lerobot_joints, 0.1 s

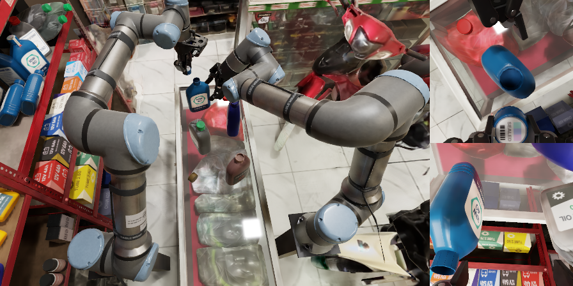R joints -59 -111 -95 -43 122 122, 574 -31 212, -3 61 -79, -100 -8 -3, 88. L joints -106 -127 -52 -91 90 103, 679 50 245, 0 0 -100, -87 50 0, 38. Camera -113 -11 1025, 47 -3 -88, -9 -100 -2
{"right_j1.pos": -58.7, "right_j2.pos": -111.2, "right_j3.pos": -95.2, "right_j4.pos": -43.2, "right_j5.pos": 122.2, "right_j6.pos": 122.0, "right_grip.pos": 100, "left_j1.pos": -106.5, "left_j2.pos": -127.0, "left_j3.pos": -52.4, "left_j4.pos": -90.7, "left_j5.pos": 89.9, "left_j6.pos": 103.3, "left_grip.pos": 43}

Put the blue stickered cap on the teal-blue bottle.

{"right_j1.pos": -64.6, "right_j2.pos": -118.2, "right_j3.pos": -89.4, "right_j4.pos": -47.1, "right_j5.pos": 124.3, "right_j6.pos": 114.5, "right_grip.pos": 100, "left_j1.pos": -106.5, "left_j2.pos": -127.0, "left_j3.pos": -52.4, "left_j4.pos": -90.7, "left_j5.pos": 89.9, "left_j6.pos": 103.3, "left_grip.pos": 0}
